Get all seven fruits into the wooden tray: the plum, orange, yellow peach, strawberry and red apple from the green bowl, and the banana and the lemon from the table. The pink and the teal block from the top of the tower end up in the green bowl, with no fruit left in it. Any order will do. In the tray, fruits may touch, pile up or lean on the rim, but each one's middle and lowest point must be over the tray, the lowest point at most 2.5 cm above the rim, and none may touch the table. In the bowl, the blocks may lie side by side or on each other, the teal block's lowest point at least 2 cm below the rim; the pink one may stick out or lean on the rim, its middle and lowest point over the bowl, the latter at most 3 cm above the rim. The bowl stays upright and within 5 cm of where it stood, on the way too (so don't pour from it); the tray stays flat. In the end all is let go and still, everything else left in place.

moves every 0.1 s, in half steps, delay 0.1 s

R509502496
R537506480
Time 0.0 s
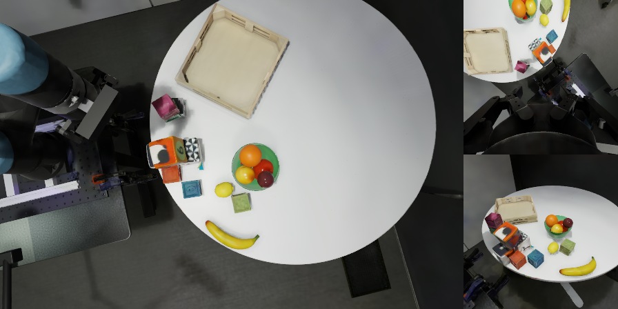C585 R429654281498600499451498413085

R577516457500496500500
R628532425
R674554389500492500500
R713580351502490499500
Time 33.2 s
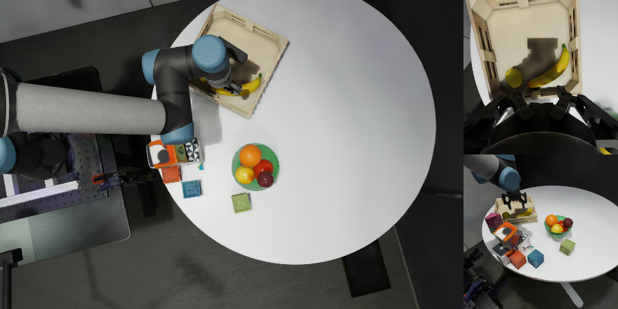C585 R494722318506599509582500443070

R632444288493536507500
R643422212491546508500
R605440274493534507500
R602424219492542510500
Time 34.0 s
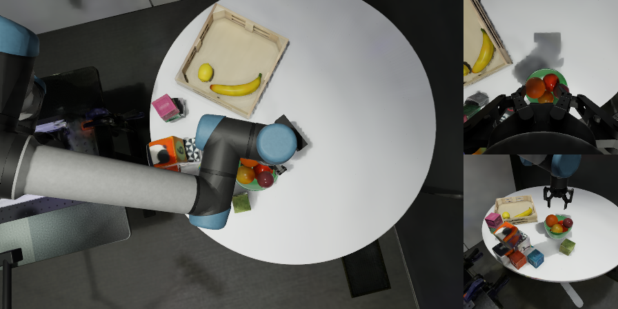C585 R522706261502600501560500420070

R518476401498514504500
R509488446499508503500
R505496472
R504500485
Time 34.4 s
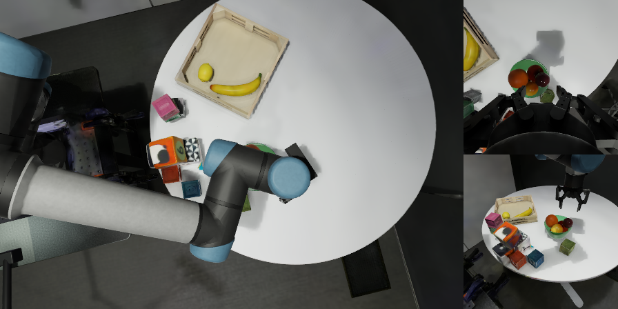C585 R524702247500600500554500416070

R503502493
R502504496
R502504499
hold
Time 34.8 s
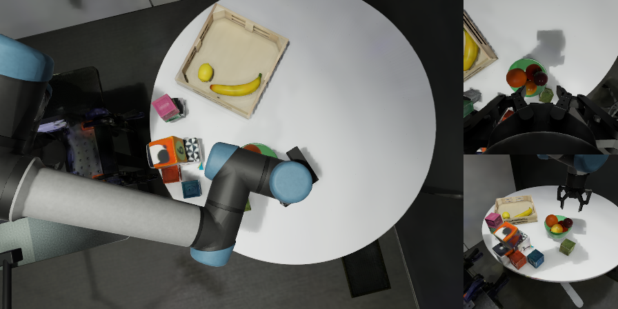C585 R524702245500600500554501416070

hold
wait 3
R501510504
R499522506
R499534506
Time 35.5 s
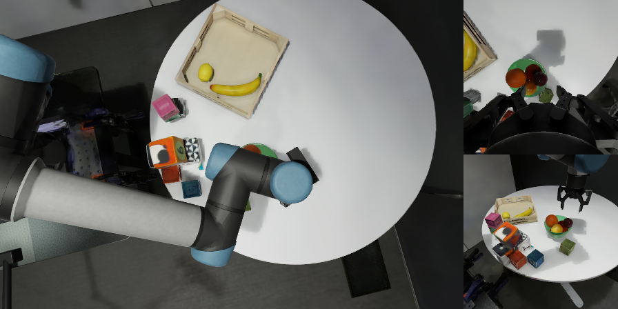C585 R525702245500600500554500416070

R498544508
R497550509
R497540509
R497542507
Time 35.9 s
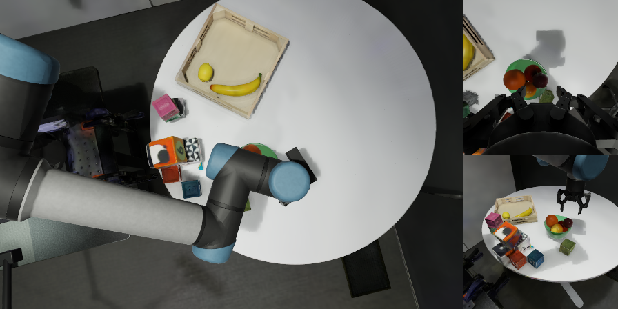C585 R525706246500600500554500416070

R497542507
R496546505
R496550505
R496552505
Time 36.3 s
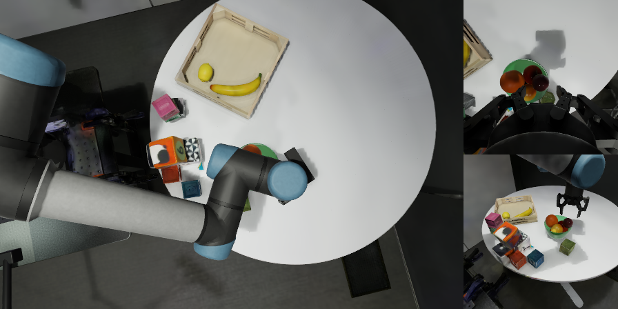C585 R525711246500600500554500416070

R498554504
R498554504
R498548504
R496542505
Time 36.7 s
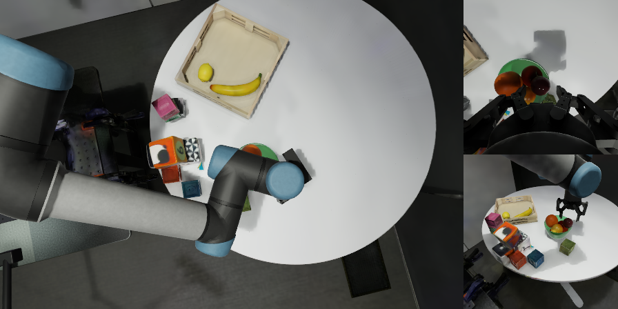C585 R525717246500600500554500416070

R496538505
R496532505
R496528505
R496522505500498500460
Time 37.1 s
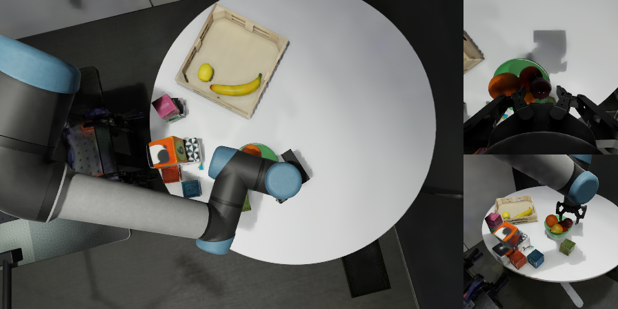C585 R525721246500600500554500416070

R498516504500498500460
R498512504500498500460
R498508504
R496506505500500500460
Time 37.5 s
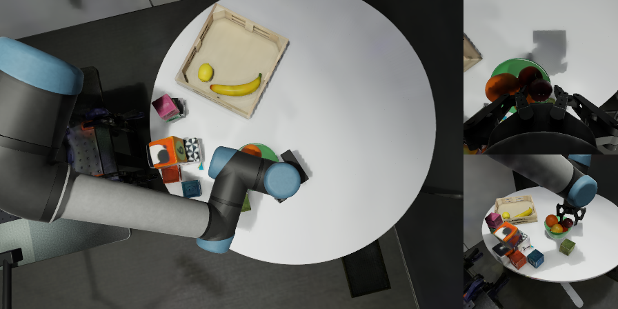C585 R525723246500600500554500416055

R496504505500500500460
R496492505500500500460
R498478504500500500460
R499464503
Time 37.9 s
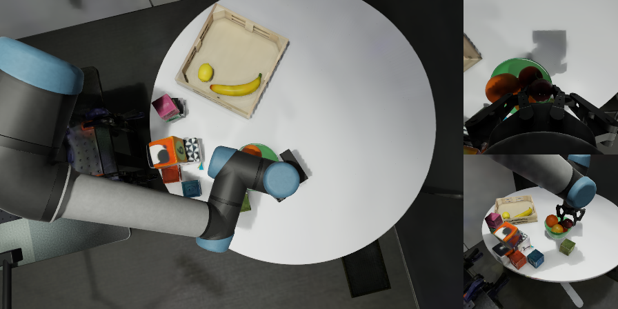C585 R524724246500600500554500416050

R501454502
R503446501
R504440499
R504438499
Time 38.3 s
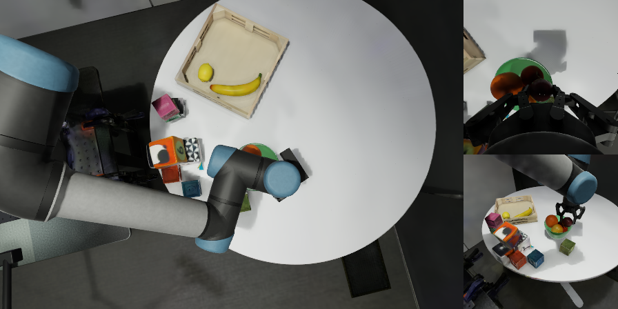C585 R524720247499600500554500416050

R503442498
R503442498
R503440498
R506438498
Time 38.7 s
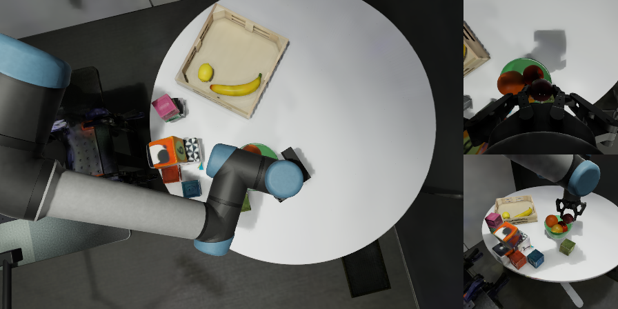C585 R524715247499600500554501416050

R506438498
R506436498
R505436497
R503436498
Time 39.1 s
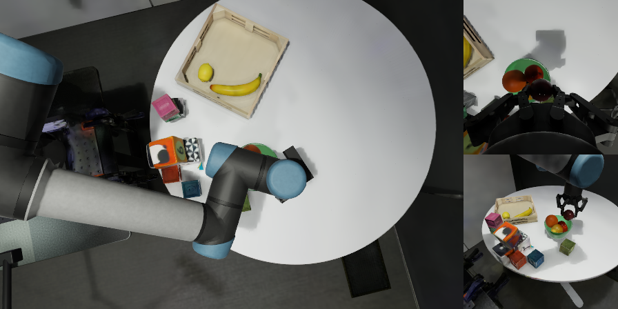C585 R524709247499600500554501416050

R503440498
R503452498
R503464498
R503474498
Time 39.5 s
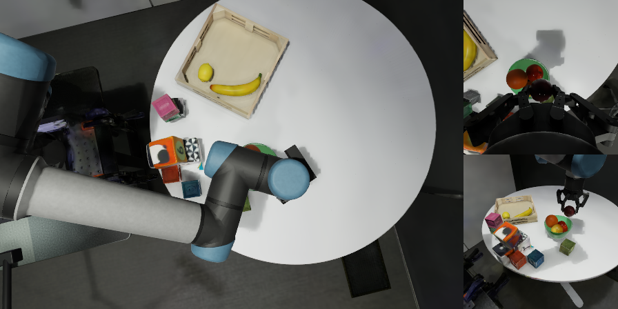C585 R524704247499600500554501416050

R503480498
R503484498
R503490498
R502494499
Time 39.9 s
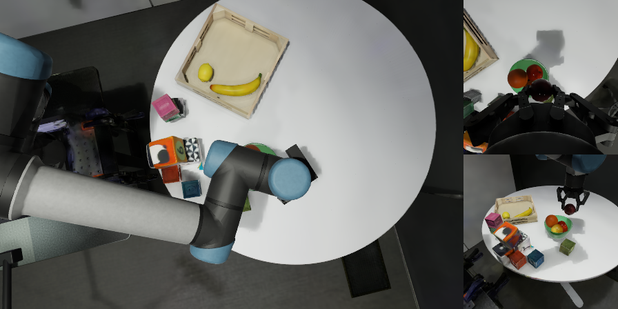C585 R524702247500600500554500416050

hold
hold
R500504500
R500504500
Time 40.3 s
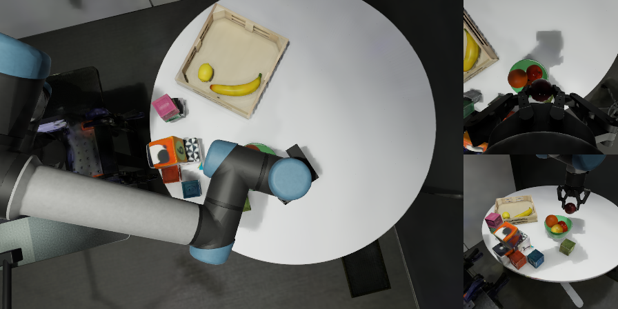C585 R524701247500600500554500416050

R500504500
R500504500
R500504500
R500504500
R500504500
R501512526501496502490
R498530598501484502490
R488558699501468502490
R463586810500452500490
R463576774500458500490
R465558709500468500490
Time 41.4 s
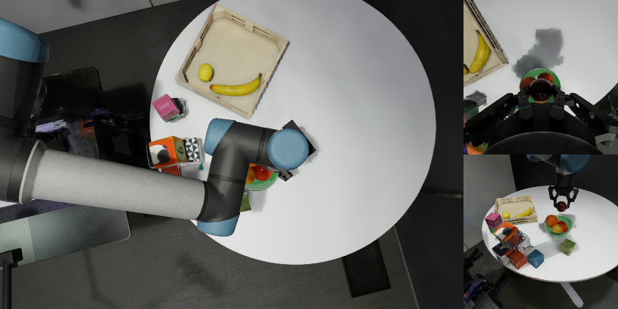C585 R524706266500600500562500422050

R436570748501460502490
R448554687499470503490
R409574758499458503490
R422558702499466503490
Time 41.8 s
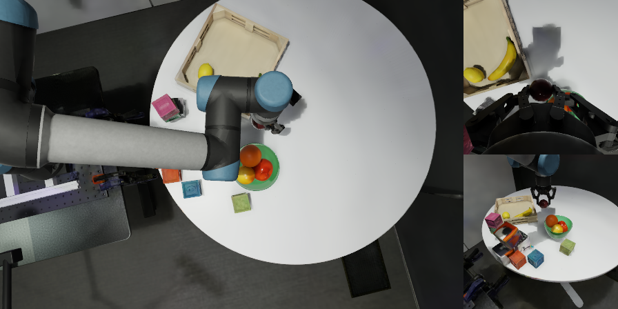C585 R519713294500600500574500432050

R390570741500458500490
R410554681500468500490
R395558692500466500490
R403550660500470500490
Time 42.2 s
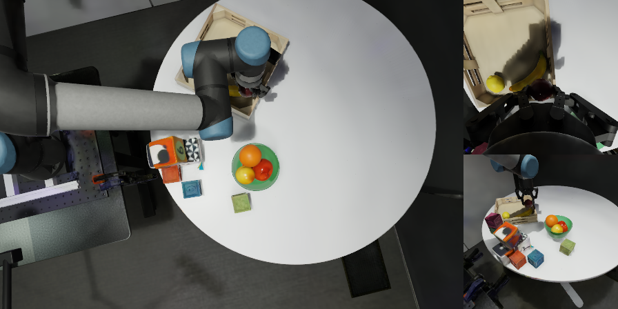C585 R508720320500600500583500444050

R425538618501478502490
R448526576499486503490
R468516541499492503490
R481510522
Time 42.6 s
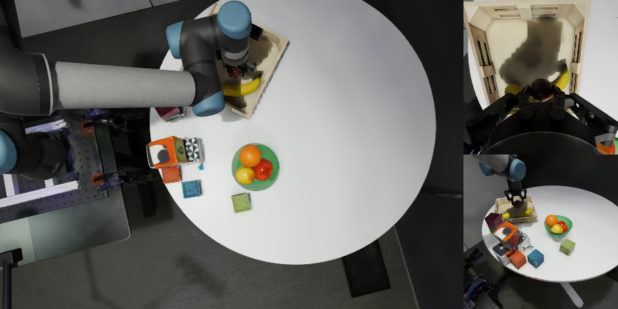C585 R499725335500600500588500453050

R488508511
R492506506
R494504502
R496504501
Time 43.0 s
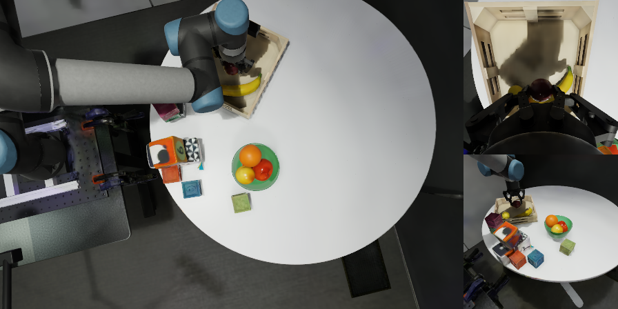C585 R498725337500600500589500454050

hold
hold
hold
hold
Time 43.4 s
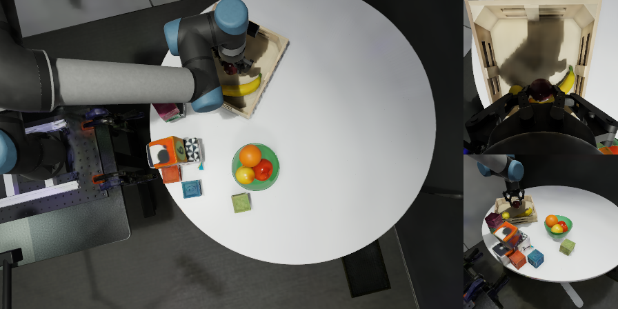C585 R497726337499600500589501454050

hold
R502510499
R500522500
R500534500
R500542500
R498546501
R498542501
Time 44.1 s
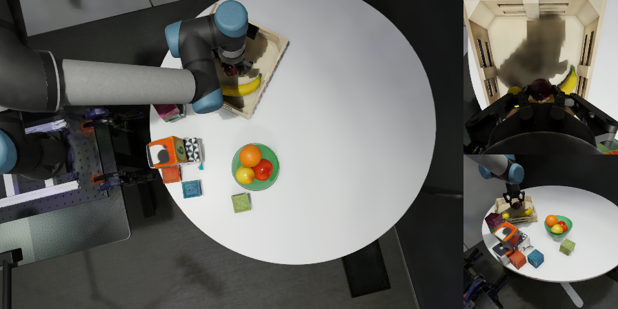C585 R497729337499600500589501454050

R498538501
R500534500
R501528502
R501524502
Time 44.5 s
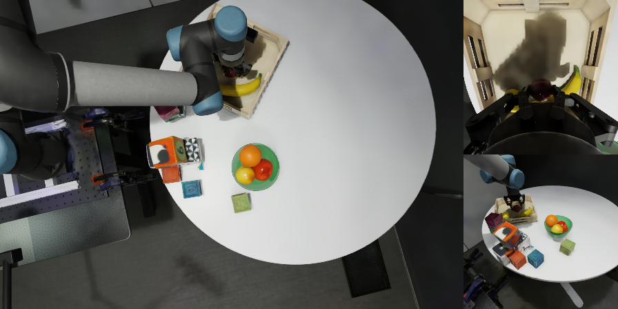C585 R497734337499600500589501454050

R501518502501500497517
R501512502501500497517
R501508502502500499517
R501504502500500500517
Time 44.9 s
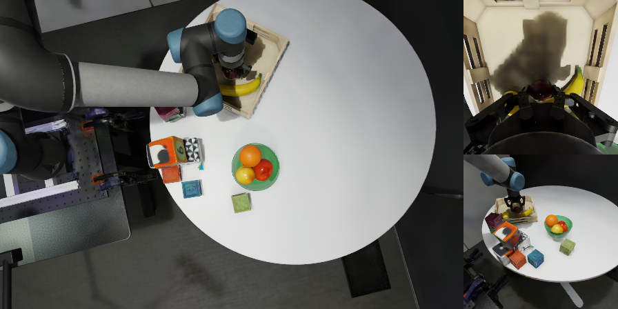C585 R497737337500600500589500454050

R500490500500500500517
R500476500
R501464502
R503460501
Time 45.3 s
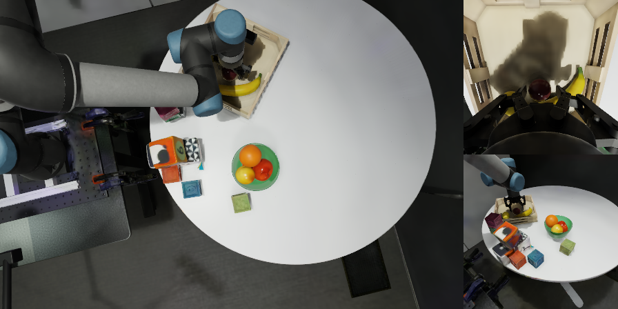C585 R497737337499600500589501454067

R504454502499500498518
R506448501501500497518
R506444501501500497518
R506448501501500497518
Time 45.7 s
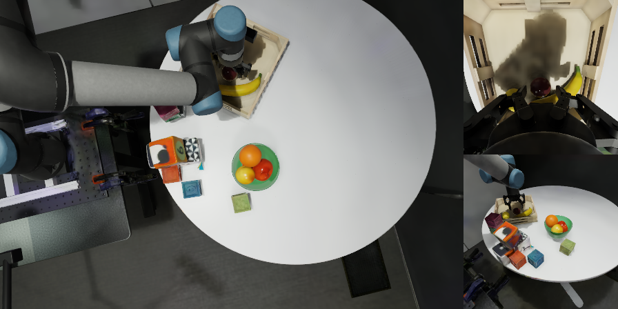C585 R496733337499600500589501454072

R506458501501500497509
R506468501
R506478501
R506482501
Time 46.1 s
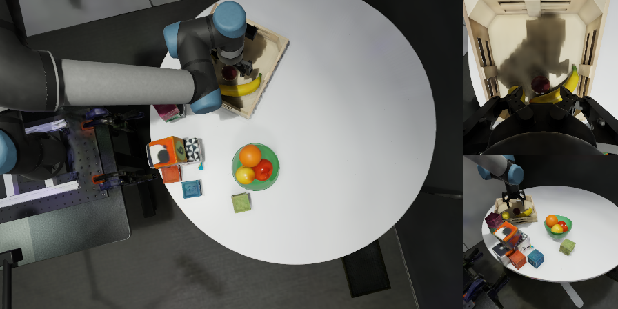C585 R496729337499600500589501454085

R507484503
R506486501
R506490501
R503494501
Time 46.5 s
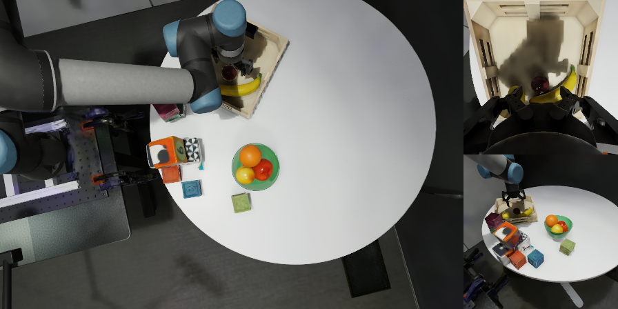C585 R497728337500600500589500454085

hold
hold
hold
R500504500
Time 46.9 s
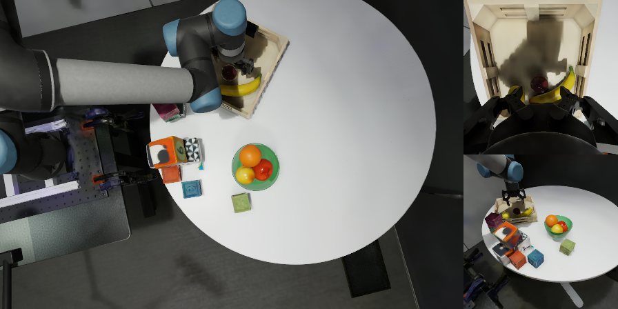C585 R497727337500600500589500454085

R500504500
hold
R500504500
R498504501
R498504501
R497504499
R503502491499498503500
R517496464499494503500
R536488425499488506500
R554478376498480508500
R569468328500474510500
R577458286499468513500
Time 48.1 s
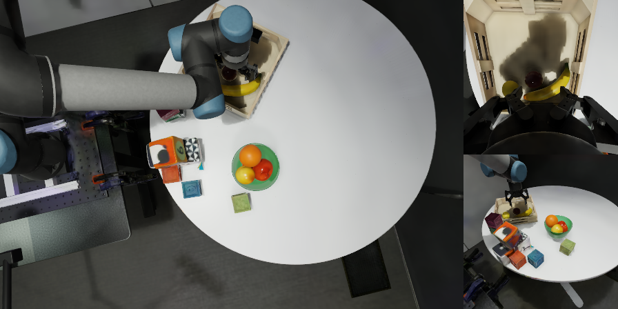C585 R501726330498600499591501458085

R576450253502464513500
R558456301502470511500
R551452289502470511500
R540450284505468511500
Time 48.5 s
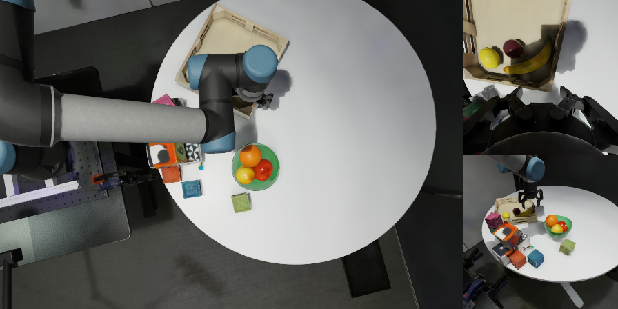C585 R509722305493600499595507471085

R532446273507468510500
R523446277507468510500
R514450300507472507500
R507460346506478506500
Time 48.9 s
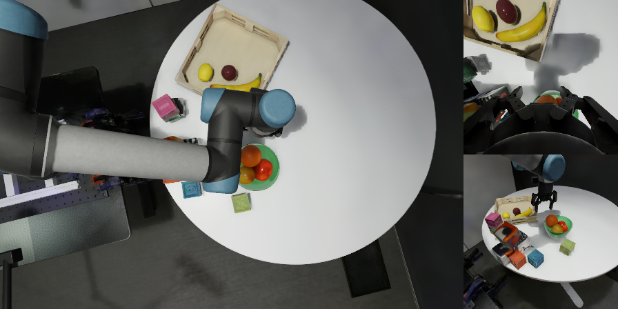C585 R513717280488599500598512484085

R504470396505486504500
R501478437501492502500
R501484466
R501488480
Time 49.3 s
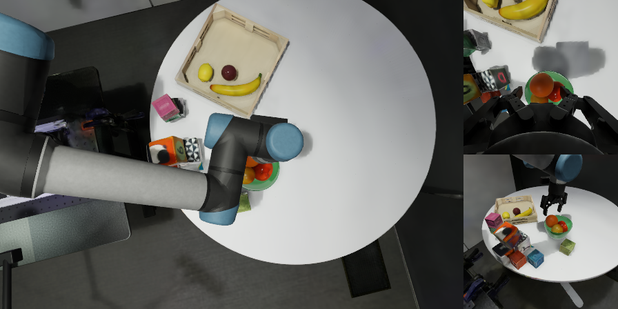C585 R514714266486599501599514491085

R502488489
R502490492
R501490494
R501492497
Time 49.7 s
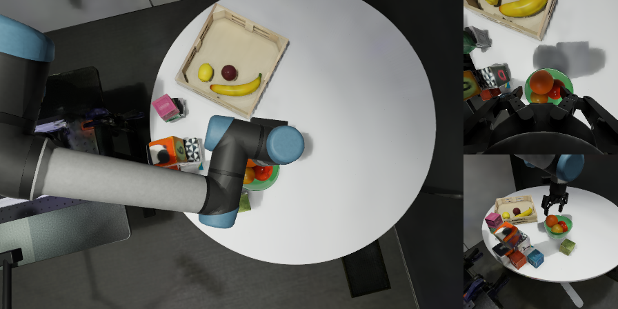C585 R514713264486599501599514492085

R499496498
hold
hold
hold
